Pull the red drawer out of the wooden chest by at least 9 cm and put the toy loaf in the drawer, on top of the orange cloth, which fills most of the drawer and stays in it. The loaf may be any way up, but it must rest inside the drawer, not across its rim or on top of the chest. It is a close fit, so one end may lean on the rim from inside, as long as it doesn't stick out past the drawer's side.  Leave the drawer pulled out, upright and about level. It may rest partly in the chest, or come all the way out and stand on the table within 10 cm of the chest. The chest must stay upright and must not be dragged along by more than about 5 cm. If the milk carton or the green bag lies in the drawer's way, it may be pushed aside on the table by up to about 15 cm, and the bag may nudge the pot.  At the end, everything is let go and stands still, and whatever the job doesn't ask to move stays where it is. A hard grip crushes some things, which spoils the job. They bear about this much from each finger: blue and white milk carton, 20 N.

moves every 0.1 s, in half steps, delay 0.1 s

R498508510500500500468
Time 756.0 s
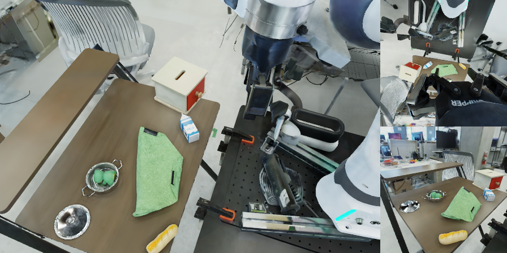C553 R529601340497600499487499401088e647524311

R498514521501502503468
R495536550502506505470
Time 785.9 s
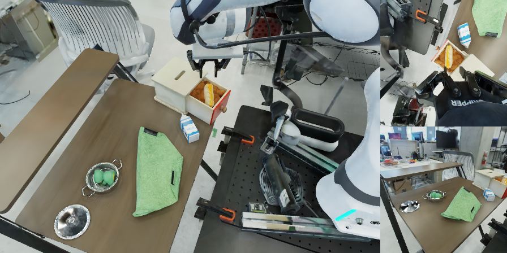C553 R516658419501600502400501493045e553526328

R505494483
R504496491
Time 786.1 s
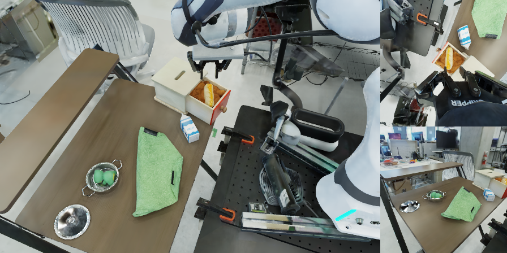C553 R516658418501600501400501493045e554525328

R501498496
hold
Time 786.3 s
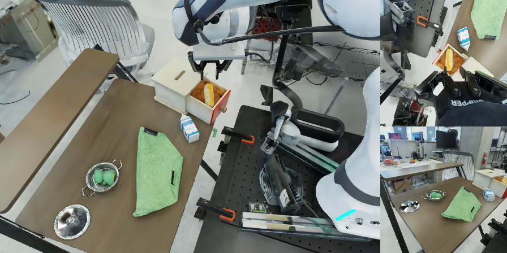C553 R516657417500600500400500494045e555524328

hold
R499502504
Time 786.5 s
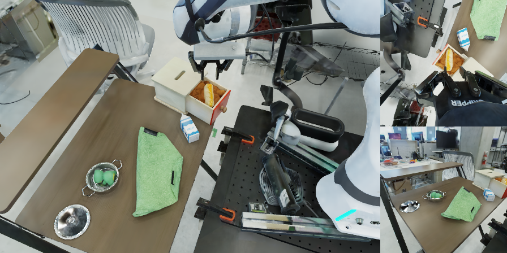C553 R516657417500600500400500494045e556524328

R499502504
R499502504
R499502504
R499502504
R499502504
R500502504
R500502504
R500502504
R500502504
R500502504
R499502504
R499500504
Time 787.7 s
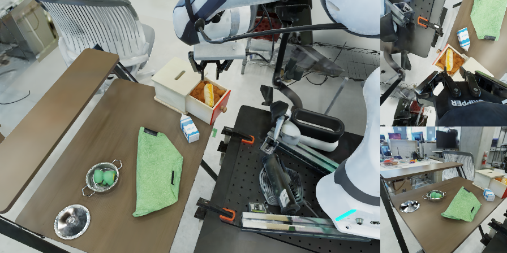C553 R516657417500600500400500494045e556524328

hold
hold
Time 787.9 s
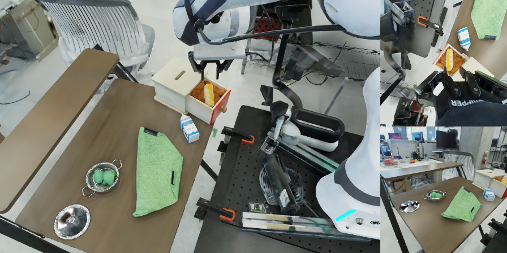C553 R516657417500600501400500494045e555525328

hold
hold
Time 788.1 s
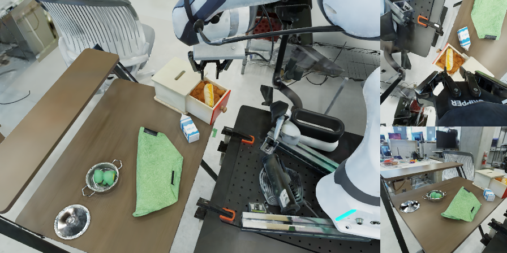C553 R516657417500600501400500494045e555525328

hold
hold
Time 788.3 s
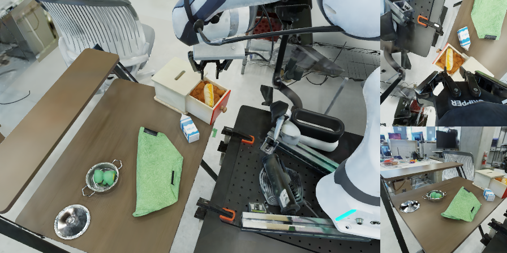C553 R516657417500600501400500494045e555525328

hold
hold
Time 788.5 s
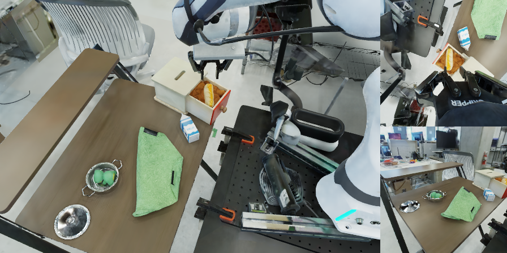C553 R516657417500600501400501494045e555525328

hold
hold
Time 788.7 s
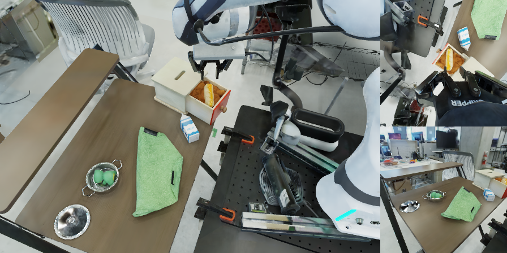C553 R516657417500600501400501494045e555525328

hold
hold
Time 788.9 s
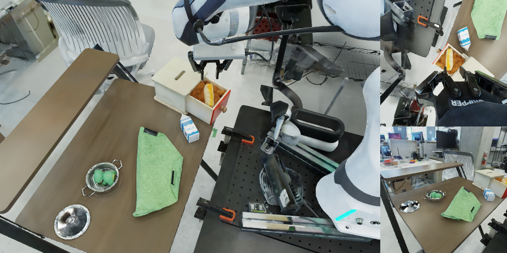C553 R516657417500600501400501494045e555525328

hold
hold
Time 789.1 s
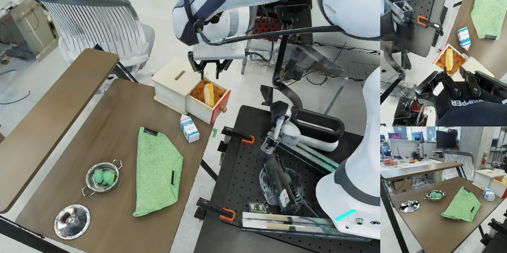C553 R516657417500600501400501494045e555525328

done
